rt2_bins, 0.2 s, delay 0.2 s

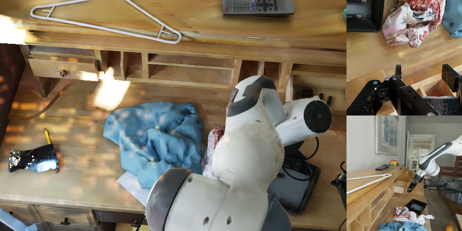R 583 -84 221, 45 24 -86, 4 96 29, 57. Camera -188 -26 1352, 54 14 -83, 26 -97 0

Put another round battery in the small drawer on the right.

0 127 122 113 123 133 123 82
